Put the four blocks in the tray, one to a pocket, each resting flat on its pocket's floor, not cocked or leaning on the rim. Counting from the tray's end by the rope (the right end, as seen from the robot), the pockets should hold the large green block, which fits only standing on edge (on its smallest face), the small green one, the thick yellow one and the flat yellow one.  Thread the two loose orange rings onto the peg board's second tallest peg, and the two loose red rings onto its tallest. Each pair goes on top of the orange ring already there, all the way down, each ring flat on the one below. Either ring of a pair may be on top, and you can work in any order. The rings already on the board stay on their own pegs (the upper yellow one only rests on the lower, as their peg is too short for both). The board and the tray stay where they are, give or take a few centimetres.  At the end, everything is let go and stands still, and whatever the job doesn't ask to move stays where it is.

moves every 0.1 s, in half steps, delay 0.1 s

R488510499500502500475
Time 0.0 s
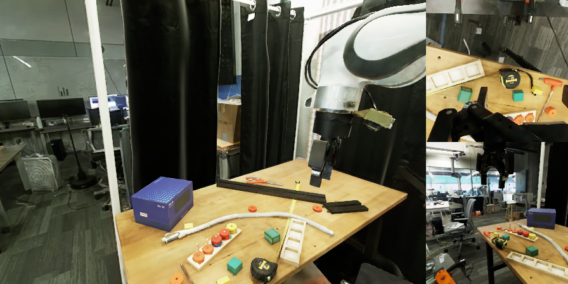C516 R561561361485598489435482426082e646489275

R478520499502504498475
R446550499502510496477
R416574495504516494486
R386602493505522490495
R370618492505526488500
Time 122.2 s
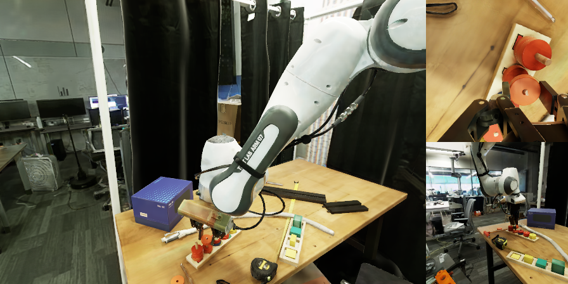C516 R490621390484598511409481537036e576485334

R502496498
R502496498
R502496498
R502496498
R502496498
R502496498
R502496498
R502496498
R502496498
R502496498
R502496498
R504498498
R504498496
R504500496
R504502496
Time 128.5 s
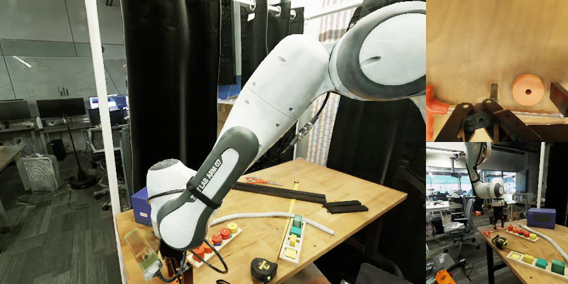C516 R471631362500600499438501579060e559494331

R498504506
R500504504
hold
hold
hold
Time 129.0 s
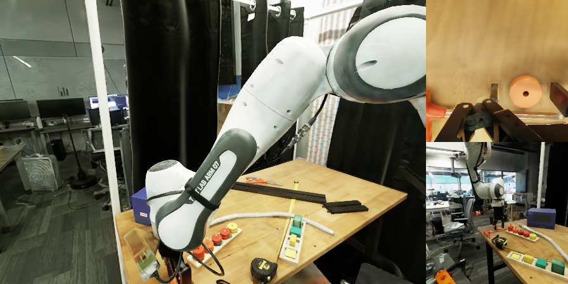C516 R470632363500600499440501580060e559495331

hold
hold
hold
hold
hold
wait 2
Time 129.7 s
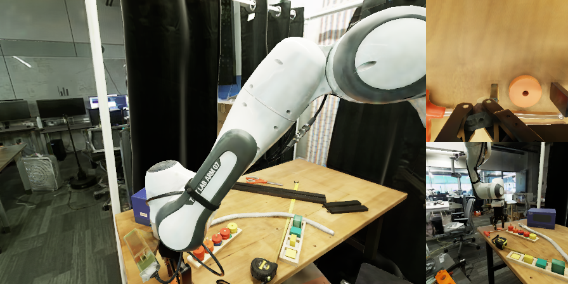C516 R470632363501600500440500580060e559495331

R502498500500500500460
R500498500500500500460
R500498500500500500460
R500498500500500500460
R500498500500500500460
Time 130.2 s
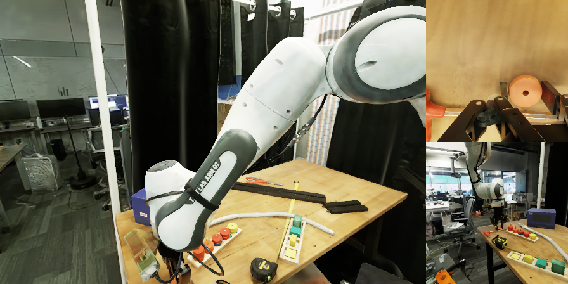C516 R470632363501600500440501580036e559495331

R502498498500500500464
R502498498500500500464
R502498498500500500464
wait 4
R502484498
R502470498
R504434500
R508402500500498502490
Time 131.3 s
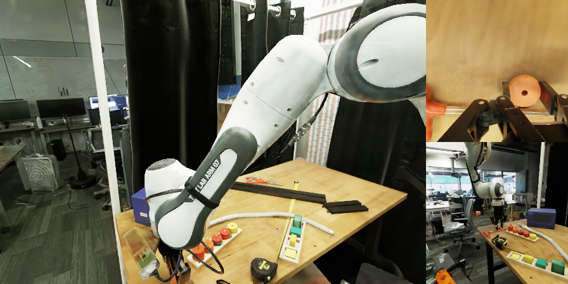C516 R471629363501600500440501580036e561493330

R516376509502492502490
R525364517504486504490
R551376547508468508490
R574394574513452511490
R596440598515440513490
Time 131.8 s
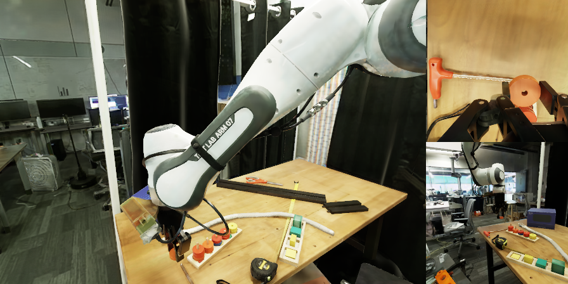C516 R473606369498600504431495573036e571485326

R604476608517434515490
R587516595517440517490
R570540578515448517490
R545558551511460513490
R526566532507470510490
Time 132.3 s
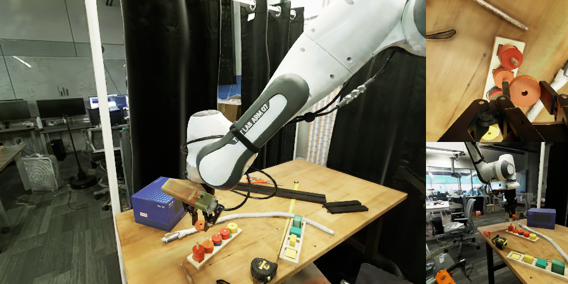C516 R489606387489599511412485546036e581481327

R509566519503480510490
R499566512502486508490
R498554506502490508490
R500542502502494506490
R500526504502496506490
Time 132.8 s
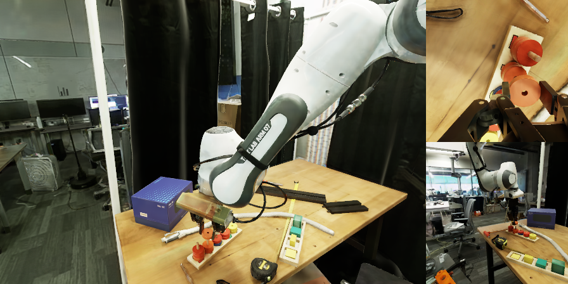C516 R492615388486598512409483539036e579482330

R498514506502496506490
R496508508502496506490
R496506508502496506490
R496506508502496506490
R496506508502496506490
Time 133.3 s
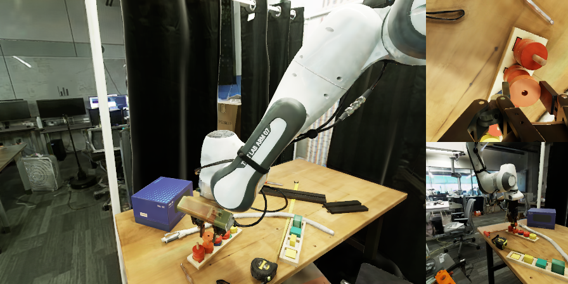C516 R492616388485598512409482538036e579483330

R498508506
R500508504
R498506500
R498502498
hold
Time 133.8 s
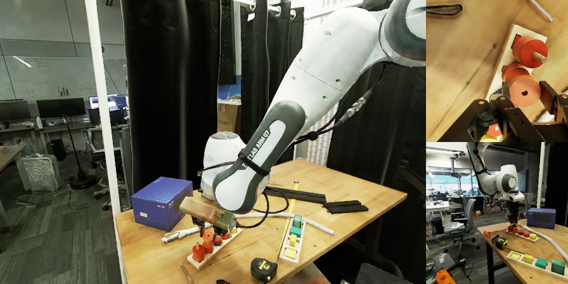C516 R492618389483598512409480537036e578483331

R498498498
R498498498
hold
hold
hold
hold
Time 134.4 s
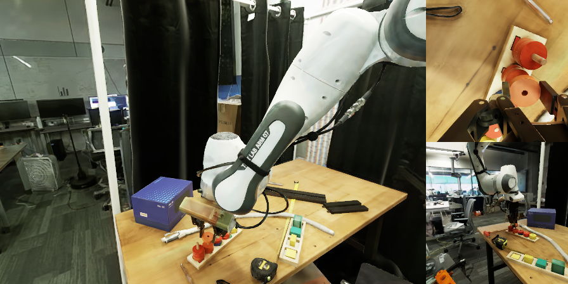C516 R492617389483598512409480537036e578483331

hold
R500498504
R502500506
R500502504
R500504504
R498508502
R498510502
R496512502498500498490
R496514502
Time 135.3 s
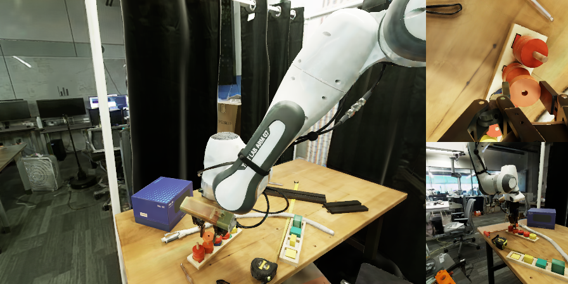C516 R492618390483598512409480537036e578483331

R492512504
R490510505
R488506507
R487506509
R490508507
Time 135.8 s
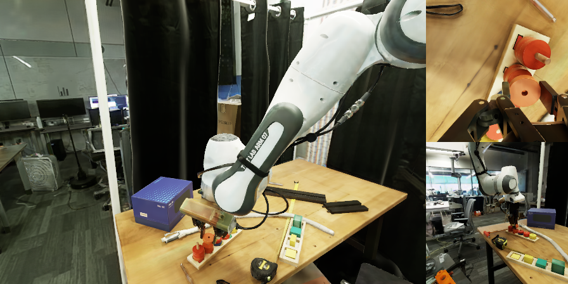C516 R492619390484598512409480537036e577484332

R492510506
R492510506
R492510506
R494510506
R494510504
R494510504
R494508504
R494506504
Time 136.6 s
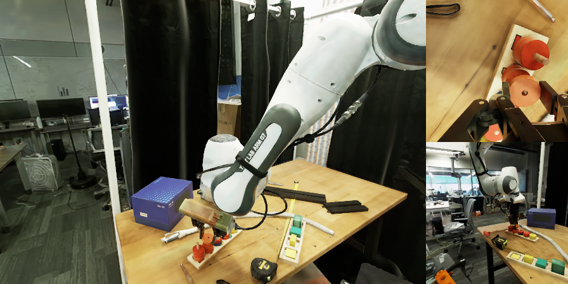C516 R491620390484598511409481537036e577484333

R496500504
R498496502
R500496500
R502496500
R502496498
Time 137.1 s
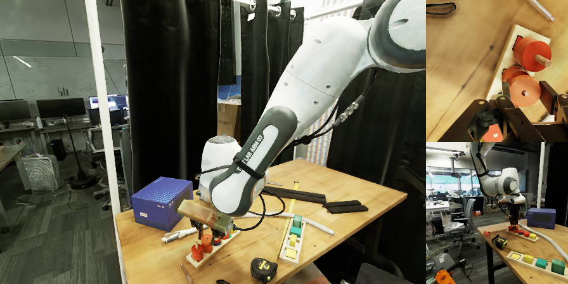C516 R490620391484598511409481537036e576485333

R502496498
R502496498
R502496498
R502496498
R502496498
R502496498
R502496498
R504496498
R504498498
R504498498
R504500498
R504500498
R504500498
R504506498496500494490
R504512498493500490490
R500516500493500488490
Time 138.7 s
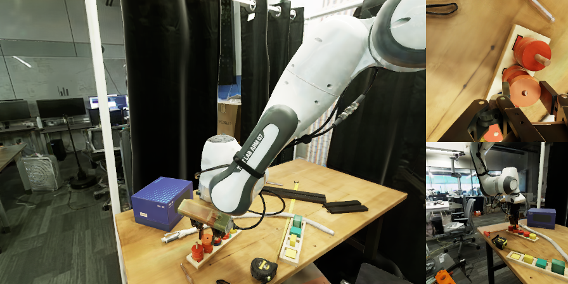C516 R491620390486599510409483538036e576485333

R494518504493500488490
R490520505493500490490
R490520507493500490490
R487520509494500494490
R487520509
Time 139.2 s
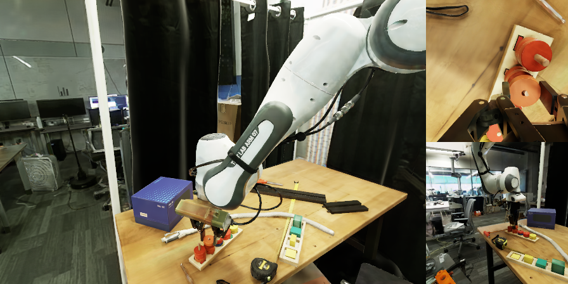C516 R492621389493600506408491538036e575485334

R488518507498500498515
R488518507498500500515
R488516507498500500515
R490514507498500500511
R492510506
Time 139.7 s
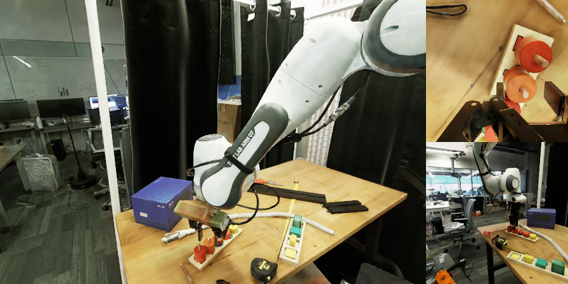C516 R492622390494600505408492538050e574486334

R496506504
hold
hold
R502496500
R502496500
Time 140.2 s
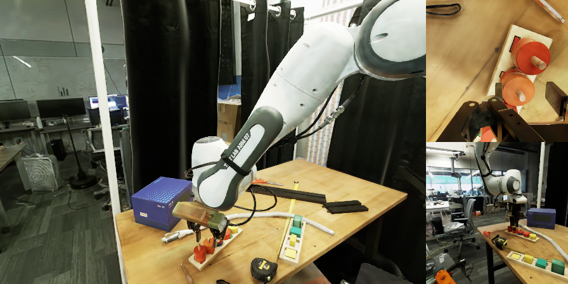C516 R490623390494600505408493538051e573487335

R502496500
R502496498
R502482498
R502470498
R506436496
R512404493
R529386480496500496532
R546378467494500492532
R552394459492500492530
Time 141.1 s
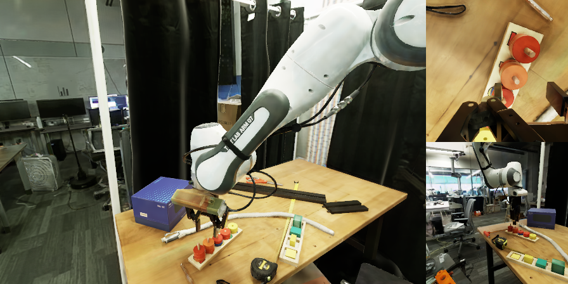C516 R492609390496600503408496538061e578483331

R554414459494500492521
R546444465496500494513
R540468470
R529488478
R523498485
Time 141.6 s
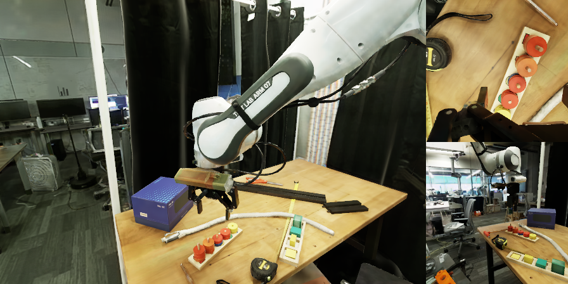C516 R498597385500600500407500538082e586478325

R517502489
R515502491
R513500491
R513500491
R510500493
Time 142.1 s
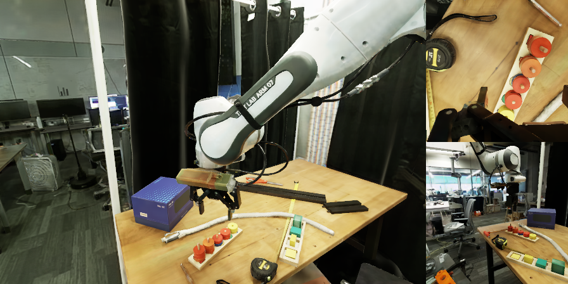C516 R499597384501600500407501538082e587478324

R506498496
hold
hold
hold
R496502502
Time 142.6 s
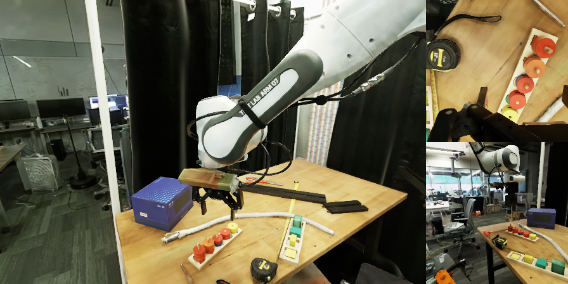C516 R501597383501600500407501538082e589477323

R496504502
R496502502
R496502502
R496502502
hold
hold
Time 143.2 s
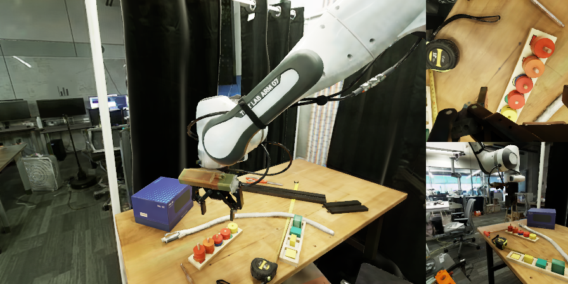C516 R500597383500600500407500538082e589477323

hold
hold
hold
hold
hold
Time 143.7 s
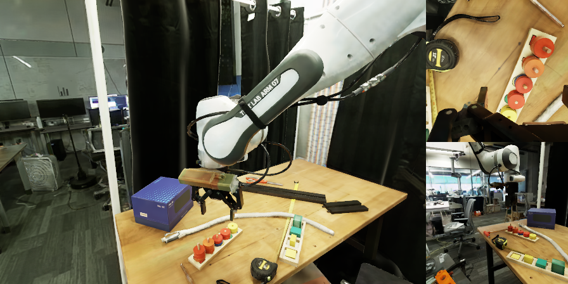C516 R500597383500600500407500538082e589477323

hold
hold
hold
hold
hold
